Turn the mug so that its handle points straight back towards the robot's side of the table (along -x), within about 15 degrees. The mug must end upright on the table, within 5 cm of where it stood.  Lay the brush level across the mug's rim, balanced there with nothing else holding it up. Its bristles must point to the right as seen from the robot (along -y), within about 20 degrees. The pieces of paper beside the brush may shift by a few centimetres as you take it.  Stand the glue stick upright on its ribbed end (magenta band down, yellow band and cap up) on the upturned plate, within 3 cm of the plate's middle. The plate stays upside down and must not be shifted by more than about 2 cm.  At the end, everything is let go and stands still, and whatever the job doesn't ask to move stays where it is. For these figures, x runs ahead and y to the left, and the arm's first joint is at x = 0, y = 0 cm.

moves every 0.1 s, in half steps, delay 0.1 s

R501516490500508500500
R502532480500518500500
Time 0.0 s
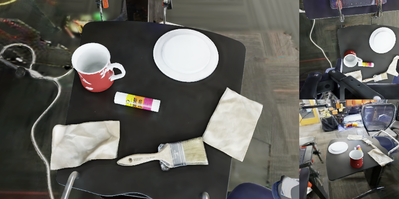C564 R474501386503600503599497484088e496449498

R505556464500530500500
R506574452500538502500
R508572453500538500500
R508576451500538500500
R508576451498540500500
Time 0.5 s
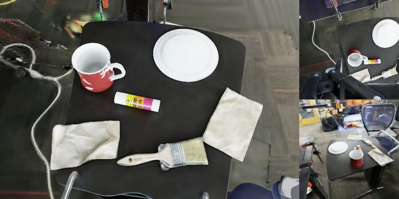C564 R475511379503600503595499468088e497447495

R506576450498540500500
R508580451498540500500
R507582448500542500500
R506580450500540500500
R507580448500540498500
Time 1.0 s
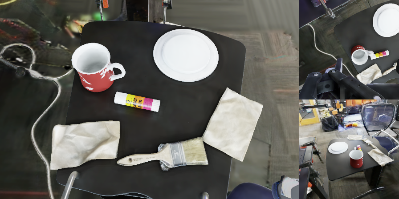C564 R476527370502600502584500445088e498442485

R507582448498542498500
R506580450498540498500
R506582450500540500500
R506584450500542500500
R506582450500540500500
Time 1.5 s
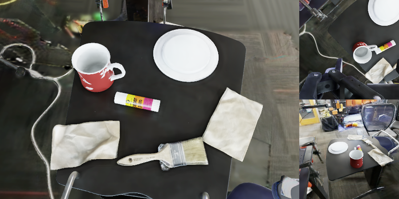C564 R477542361502600501569500427088e498438472

R506584450500540498500
R506584450500542498500
R506582450500540498500
R506584450500540498500
R507586448498542498500
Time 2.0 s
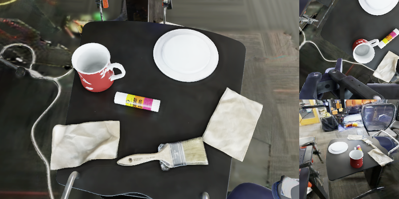C564 R479558353501600501550500413088e496437457

R505582448498540498500
R505584448500540498500
R503584446500542500500
R503582446500540500500
R501586446502540502500
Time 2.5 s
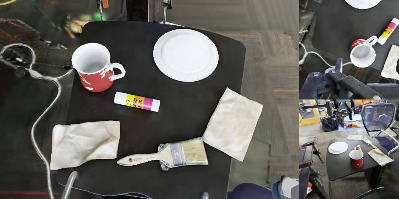C564 R480572346502600500529499404088e493438442

R499588446502538502500
R499586448502538502500
R498590450500538500500
R498592450500538500500
R500590452500538502500
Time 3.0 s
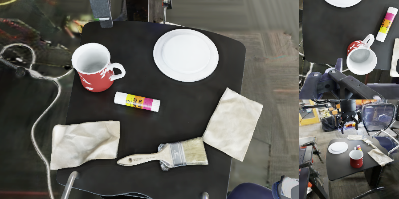C564 R481589338502600500503500400088e488443424

R498590456500538502500
R500584460500534502500
R499576464500530502500
R499564468500526504500
R496546474500518504500
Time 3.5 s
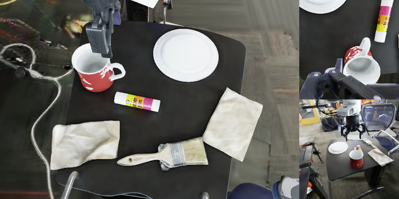C564 R482603334502600500484500401088e485450411

R496536480500514504500
R495528484500512502500
R495524486500512502500
R495522488500510502500
R495522488498510504500
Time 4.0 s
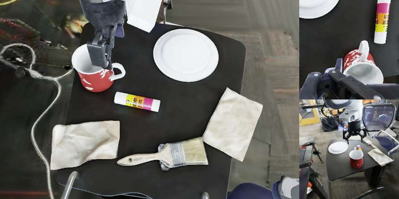C564 R482610332501600501476501403088e485455404

R497522488498510504500
R499522490500510502500
R499518490500508502500
R497512490
R495506491
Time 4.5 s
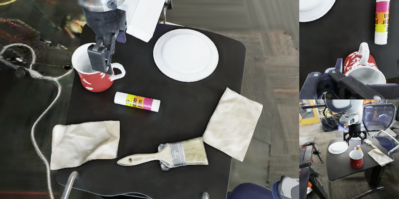C564 R482613331501600501471501404088e485457402

R497502492
R497500494
R499500494
hold
hold
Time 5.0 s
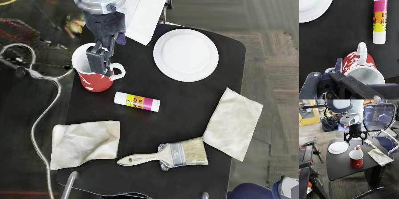C564 R481614330500600500470500405088e485458401

hold
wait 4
R502528502
R506558503
R506562505
R504570502
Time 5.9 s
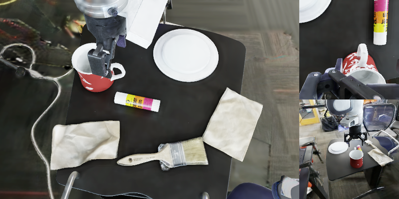C564 R482617330500600500470500405088e486460399

R502568498
R501552494
R499540494
R499522494
R500508496
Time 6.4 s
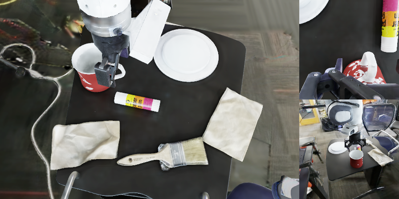C564 R482628331500600500470500405088e485467392

R500500496500500500460
R500498498500500500460
R500498500500500500460
R500498502500500500460
R500498502500500500460
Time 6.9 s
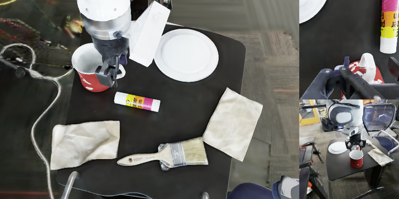C564 R482629330500600500470500405062e485468392

R500498502500500500460
R500498502500500500460
R502498502500500500461
R502498502500500500471
R502498502500500500480
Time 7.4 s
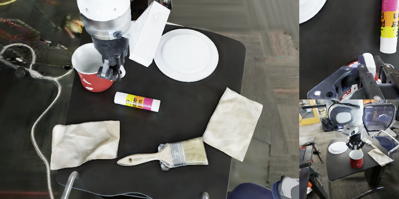C564 R482629330500600500470500405013e485468392

R500498502500500500488
R500498502500500500488
R500498502500500500488
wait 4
R500488502
R500480502
R501474506500490500490
R503470512500482500490
R504472520500466500490
R505474529500454500490
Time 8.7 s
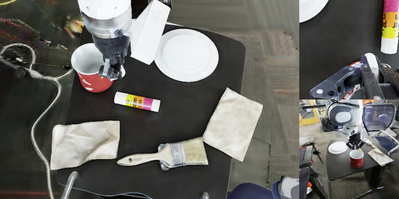C564 R482628331500600500474500403012e486467392

R503478532500448500490
R501480534498444498490
R497480534498444498490
R495480534498442498490
R493480532498442498490
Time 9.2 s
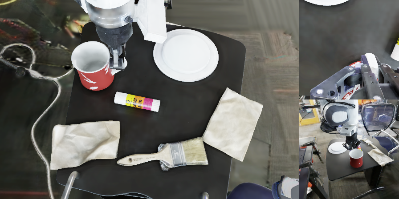C564 R483628338499600501508501400012e484465394

R493478530498442496490
R491478529498442496490
R490478527496442496490
R486478527496442498490
R486480525496442498490
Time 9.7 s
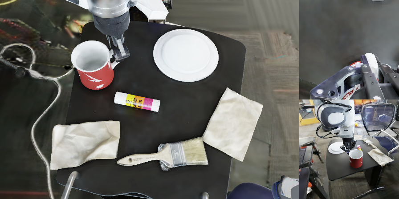C564 R481627344499600502539502408012e480464396

R484480523498442498490
R482478520498442498490
R478478518496442498490
R476478516496442498490
R474478516496444498490
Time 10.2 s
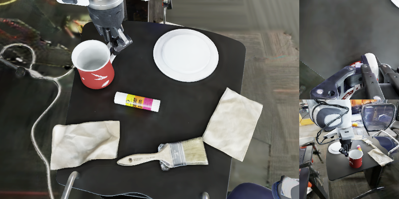C564 R478627350499600502571502430012e476462398

R475478514496444498490
R473478510496442498490
R471478507496442498490
R469480505496442498490
R468480503496442500490
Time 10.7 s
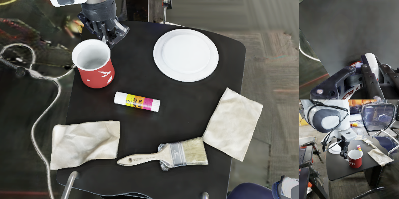C564 R474627354500600502589501455012e471462400

R466482501496442500490
R468486499496444500490
R476486496496458500490
R478490494498466500490
R483494492498468500490
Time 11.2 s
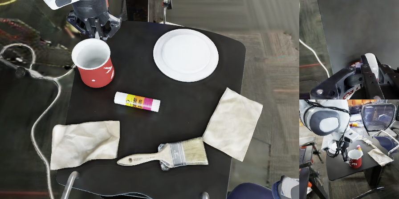C564 R469627356500600501599500484012e466462403

R487496491498476500490
R489502489498484500490
R491508489498490500490
R491514487498492500490
R489512485498494500490
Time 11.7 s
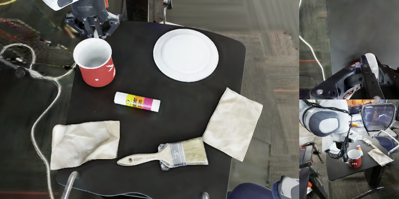C564 R468628357500600502600500495012e465462403

R490510481496494500490
R492506479496496500490
R492506479
R494506479
R494504479
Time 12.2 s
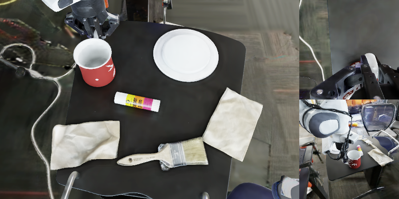C564 R467628357500600501600500495012e464463402

R493504483
R497504490
R499502494
hold
hold
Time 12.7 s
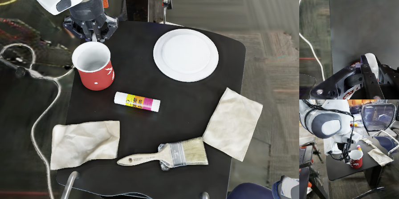C564 R467629355500600500600500496012e464464402

hold
hold
R500502502500500498534
R500502502500500498534
R500502502500500498532
R502500502500500500523
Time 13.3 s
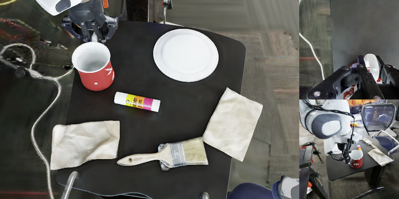C564 R466629355500600500600500497027e464464402

R504498500500500500515
R504498500500500500506
R504496500
hold
hold
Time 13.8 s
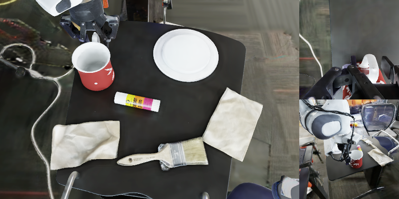C564 R467629354500600500600500497046e463464402

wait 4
R500480502
R500464502
R498432504
R493404509
R497396506502492500500
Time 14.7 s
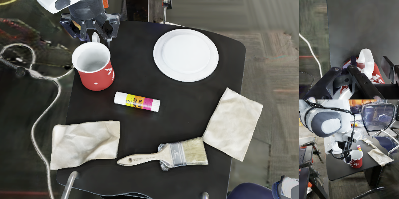C564 R468624352502600498600498496046e462461406

R502400502500482500500
R513422491498470496500
R524442480497460492500
R533464469495454490504
R536478459495452488500
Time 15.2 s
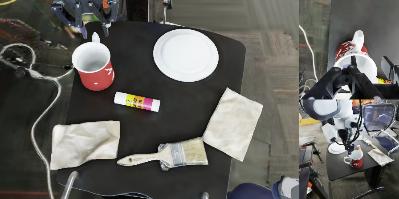C564 R471610347506600495599495516046e461454416

R537492449493452485505
R542502439493452483500
R544512432494452481500
R546520430494452479500
R547524428492452477500
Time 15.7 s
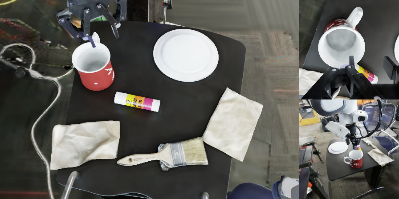C564 R477608340513599493590491543052e456457417

R547528428492450477500
R545534428492450477500
R545538428492450479500
R544542430492450479500
R542546431492450479500
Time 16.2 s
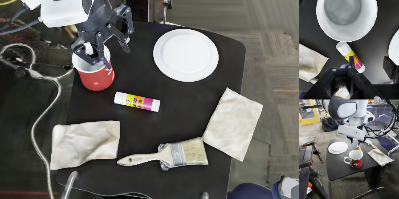C564 R485612327527596494568486572052e445469412

R540554435492450479500
R537558441492452479500
R528550454493464483500
R525550462495468486500
R521548470495470490500
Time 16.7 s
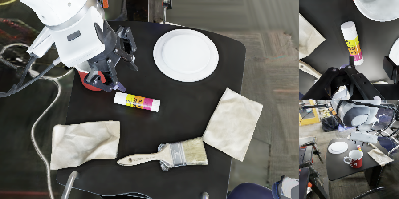C564 R490619319537593497545485588052e437484407

R518544474495472491500
R518540478497476492500
R516534481499482494500
R513532485500484496500
R513530489500484496500
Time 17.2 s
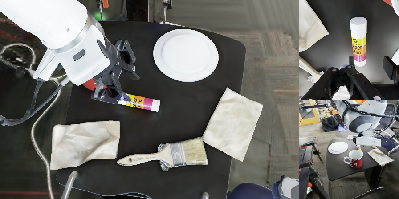C564 R492624316542591499533486593052e434493405

R513532493500484496500
R511532493498484496500
R511530493500486496500
R510526495500490498500
R508520497502492498500
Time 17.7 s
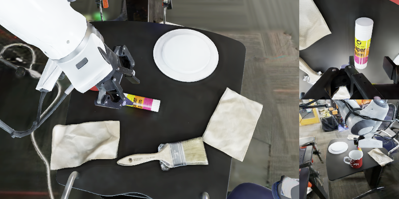C564 R492626316544590500526487596052e434496404

R508516497502494500500
R508514497
R508514499
R508512499
R506510499
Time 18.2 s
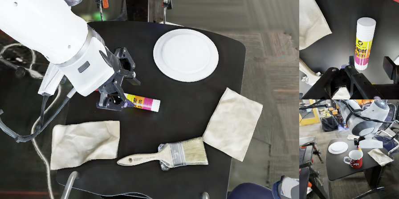C564 R493628315544590502524486596052e434498403

R500508500
R496506502
R494504501
R496502502
R498500502
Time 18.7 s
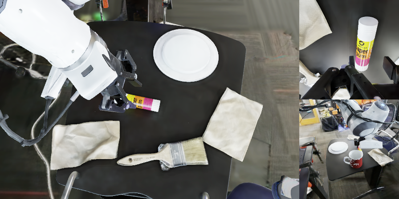C564 R493629315544590503523486596052e434499402

hold
hold
R500520504
R501544506
R502556504
R504558496
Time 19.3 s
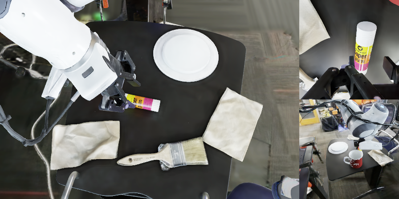C564 R493632317543590504523485596052e435500402

R507546489
R507532487
R505516486
R503508486
R503502488
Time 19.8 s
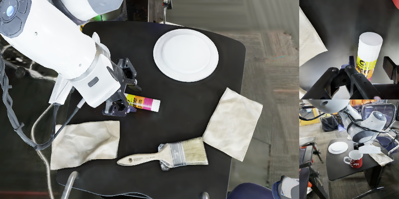C564 R493639317543590505523484596052e435505399

R503502490
R503502490
R503502492
R503502494496502498460
R502502496498500500460
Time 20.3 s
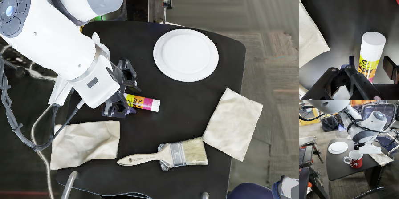C564 R493639316544590503523485596050e435505399

R502502498498500500460
R502500500500500500461
R500500500500500500470
R500500500500500500470
R500500500500500500470
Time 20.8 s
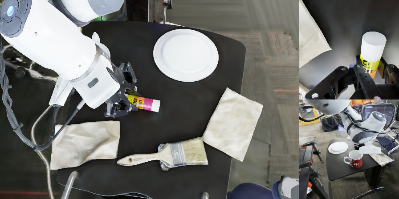C564 R493639316544590502523486596030e435505399

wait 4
R500486500
R500472500
R500444502
R500416502
R497422508
R494438518
R494458528508502501490
R498472528510502499490
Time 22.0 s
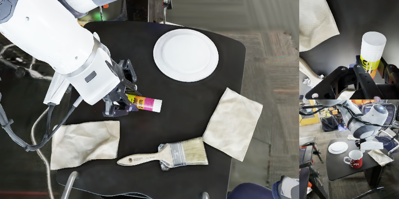C564 R493632312543590499522490597030e435501401

R500476526510504499490
R500476524508504499490
R496476520506502499490
R497480514
R497488508
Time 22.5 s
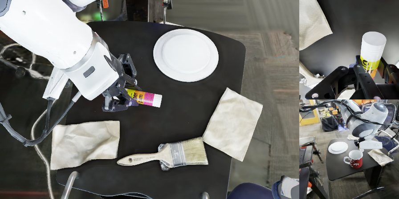C564 R493629316544590502523486596030e435499402

R500496502
hold
R502504496
R500504496
R501504494
R501504494
R501504494
R501504494
R501504494
R501504494
R501504494
R502504496
R502504496
R502504496
R502504496
R502504498
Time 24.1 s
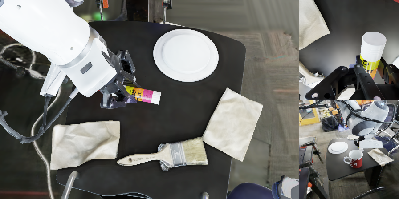C564 R493628316544590503523486596030e435498402

hold
hold
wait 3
R500492504497496510490
R503484508496492518490
R510476519491484531490
